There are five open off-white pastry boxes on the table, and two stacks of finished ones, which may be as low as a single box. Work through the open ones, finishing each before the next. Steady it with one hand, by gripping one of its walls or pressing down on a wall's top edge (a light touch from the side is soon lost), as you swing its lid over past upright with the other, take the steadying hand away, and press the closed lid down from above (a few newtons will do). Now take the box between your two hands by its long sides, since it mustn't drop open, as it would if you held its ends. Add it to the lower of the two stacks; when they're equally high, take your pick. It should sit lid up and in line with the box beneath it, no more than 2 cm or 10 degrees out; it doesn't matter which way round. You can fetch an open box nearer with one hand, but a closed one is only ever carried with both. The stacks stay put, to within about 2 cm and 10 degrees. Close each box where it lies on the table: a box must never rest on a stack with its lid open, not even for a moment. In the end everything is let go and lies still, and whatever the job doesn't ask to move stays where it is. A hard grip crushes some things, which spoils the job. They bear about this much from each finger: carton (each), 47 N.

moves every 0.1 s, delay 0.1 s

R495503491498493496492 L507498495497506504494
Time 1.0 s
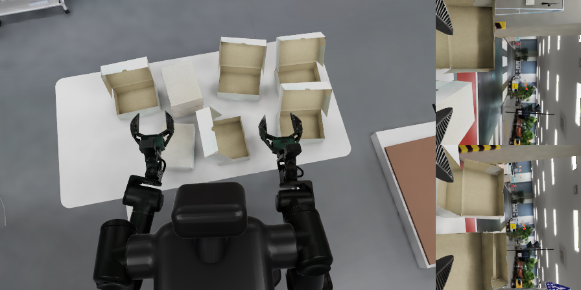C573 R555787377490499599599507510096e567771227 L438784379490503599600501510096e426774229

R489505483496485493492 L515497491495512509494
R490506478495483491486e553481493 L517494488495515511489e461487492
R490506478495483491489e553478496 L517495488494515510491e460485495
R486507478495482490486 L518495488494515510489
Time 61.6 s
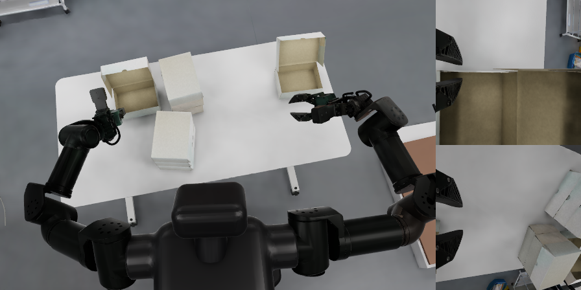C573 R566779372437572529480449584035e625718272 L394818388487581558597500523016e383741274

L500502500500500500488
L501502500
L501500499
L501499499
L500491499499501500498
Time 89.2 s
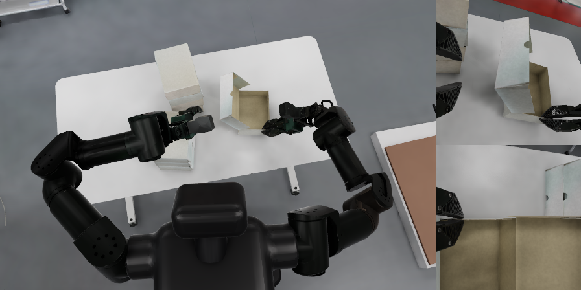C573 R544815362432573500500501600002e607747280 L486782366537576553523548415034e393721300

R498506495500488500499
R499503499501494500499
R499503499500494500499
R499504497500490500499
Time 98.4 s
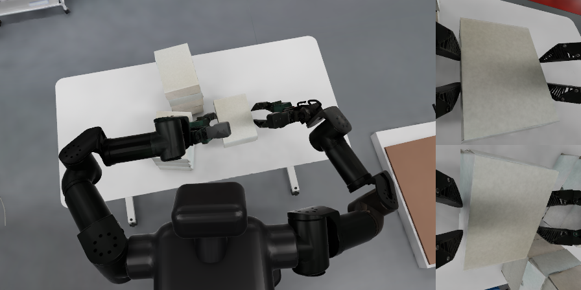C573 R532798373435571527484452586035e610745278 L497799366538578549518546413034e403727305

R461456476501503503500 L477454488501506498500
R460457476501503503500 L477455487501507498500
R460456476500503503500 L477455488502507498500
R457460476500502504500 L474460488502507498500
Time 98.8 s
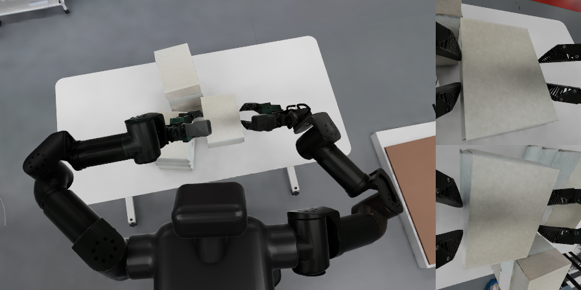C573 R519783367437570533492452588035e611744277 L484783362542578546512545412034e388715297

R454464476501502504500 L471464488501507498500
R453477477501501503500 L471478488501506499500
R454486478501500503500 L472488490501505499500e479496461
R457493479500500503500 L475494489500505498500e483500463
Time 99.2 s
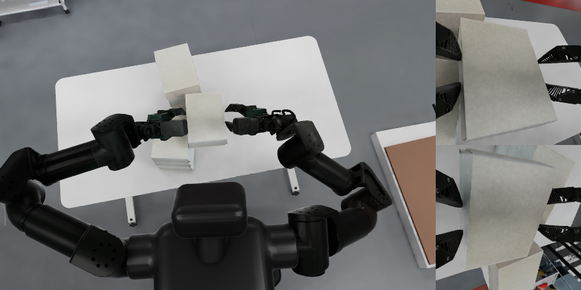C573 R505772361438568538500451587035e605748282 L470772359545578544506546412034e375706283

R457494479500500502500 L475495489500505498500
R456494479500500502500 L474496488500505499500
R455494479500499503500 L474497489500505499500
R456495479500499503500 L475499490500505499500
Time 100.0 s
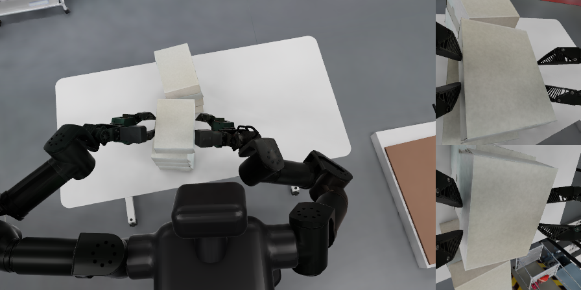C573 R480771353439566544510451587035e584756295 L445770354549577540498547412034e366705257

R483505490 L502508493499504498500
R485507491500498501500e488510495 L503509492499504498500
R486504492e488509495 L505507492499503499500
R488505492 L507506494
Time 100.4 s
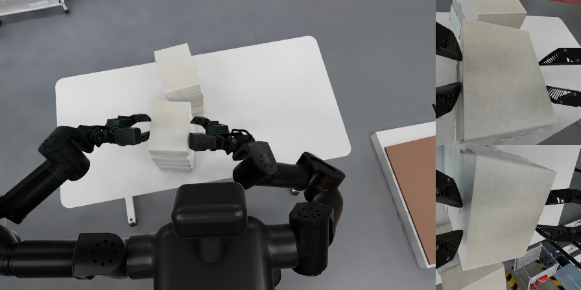C573 R476774352439566544510451587035e580758295 L441773353550577540497547412034e366705255

R491505493 L509506495500503498500
R492505493 L510507495500503498500
R492505493 L511507494499503498500
R492504494 L511505495499503498500
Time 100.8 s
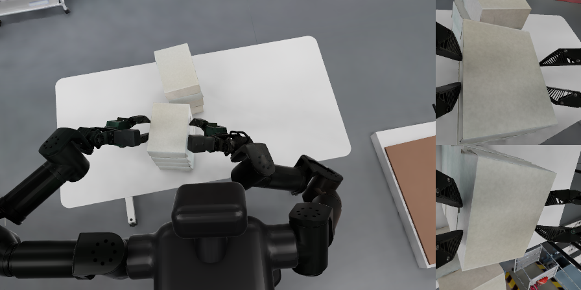C573 R475776351439566544510451587035e579760293 L440776353549577540498547412034e366705254

R493502495 L512502495500503498500
R494501495 L513500495500503499500
R494501495 L513499495500503499500
R494501495 L513499495500503498500
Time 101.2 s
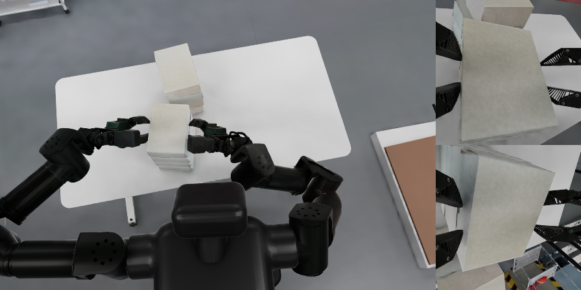C573 R475777351439566544510451587035e580760292 L439777353549577540498547412034e366706254

R494501495 L513499495500503498500
R495501495 L513499495499504498500
R494501494 L513499494499504498500
R494501494 L513499494500503498500
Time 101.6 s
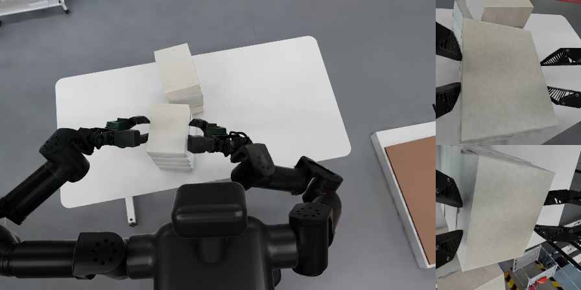C573 R475777351439566544510451587035e580760292 L439777353549577540498547412034e366706254

R495501495 L513499494500503498500
R495501494 L513499494499503498500
R494501494 L513499494499503499500
R494501494 L513499494499503499500
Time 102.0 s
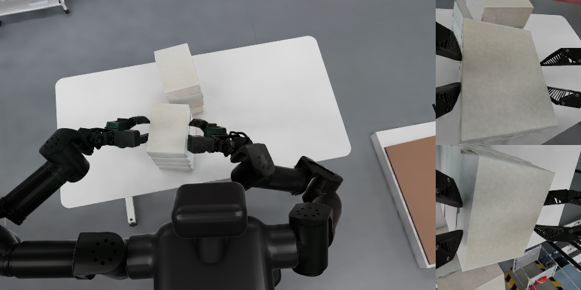C573 R475777351439566544510451587035e580760292 L439777353549577540498547412034e366706254

R495501495 L513499495499503498500
R495501495 L513499495500504498500
R494501494 L513499495500504498500
R494501494 L513499494499503498500
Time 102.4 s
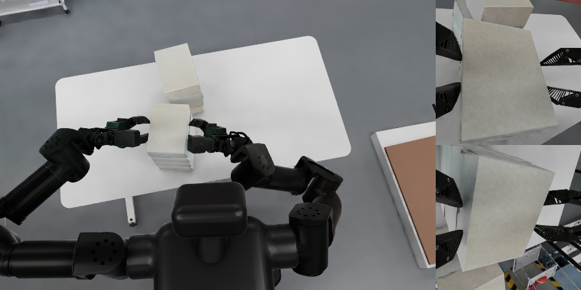C573 R475777351439566544510451587035e580760292 L439777353549577540498547412034e366706254

R495501494 L513499494499503498500
R495501494 L513499495499503498500
R498500496 L507499496500503498500
R502500498 L501500498500503498500
R506496499 L494497499
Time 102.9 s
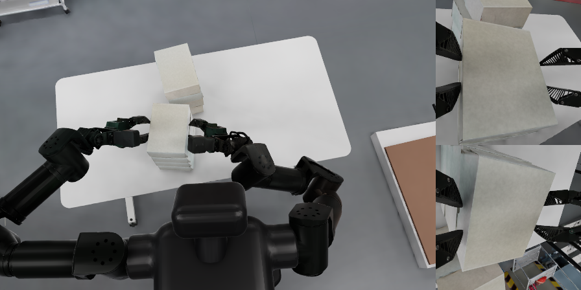C573 R475777351438565544509451587035e580760292 L440777353551577539497547412034e366705254

R510492500 L487494501
R519479499500500500507 L476480501500499501507
R526469496500501500507 L471468499500500501507
R531462494501501500523 L466462497501499500523
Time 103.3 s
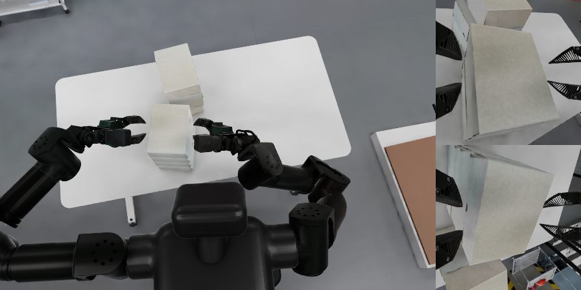C573 R479774350438566542508452588036e584758292 L436774352552577537495546411035e366705252

R534462490501500500520 L463461495501499500520
R531466492501500501525e519490497 L467467494501499501526
R526471494501500501517e514493495 L473473497502499501517
R514486496500500500510 L486485498501499500510
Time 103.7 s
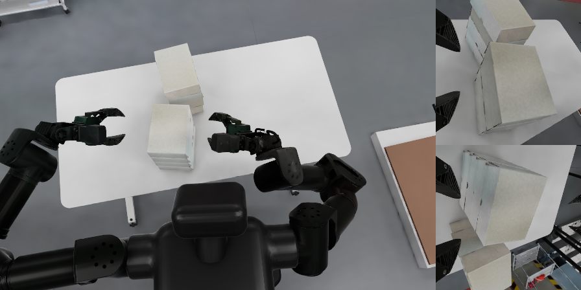C573 R493758345438566542508452587063e592752293 L422759349552577537495546411062e365702243

R505495500 L494495501
hold
hold
hold
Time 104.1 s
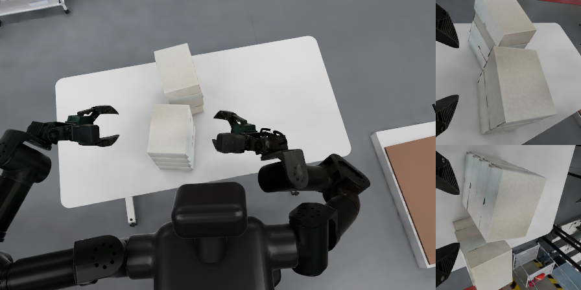C573 R495756345438566542508452587070e594751292 L419756349552577538496546412069e365702241

hold
hold
hold
hold
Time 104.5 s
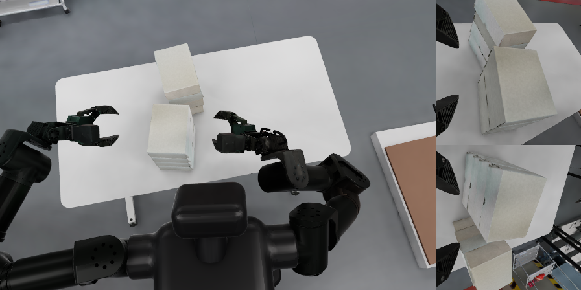C573 R495756345438566542508452587070e594751292 L419756349552577538496546412069e365702241

hold
hold
hold
hold
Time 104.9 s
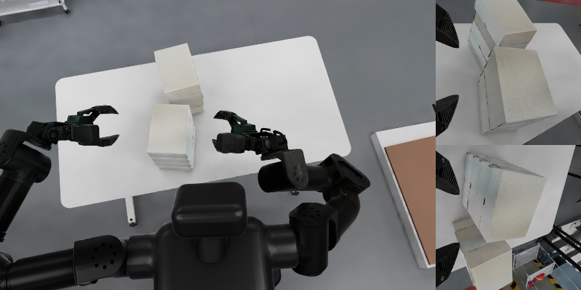C573 R495756345438566542508452587070e594751292 L419756349552577538496546412069e365702241

hold
hold
hold
hold
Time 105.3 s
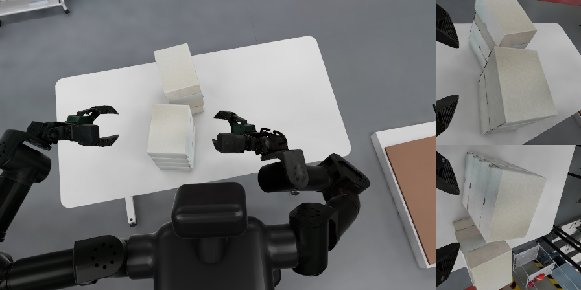C573 R495756345438566542508452587070e594751292 L419756349552577538496546412069e365702241

done
